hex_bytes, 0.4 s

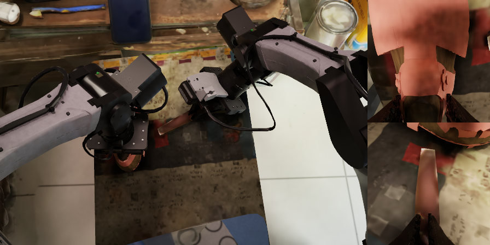R 3 847 297, -66 66 -36, -48 0 88, 9. L -131 804 220, -1 100 -2, 100 1 -2, 39. Camera 860, -2 95 31, 100 2 0

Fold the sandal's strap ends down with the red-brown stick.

7FF80A7F68008008007EB7EA7F97F18127CC80A320
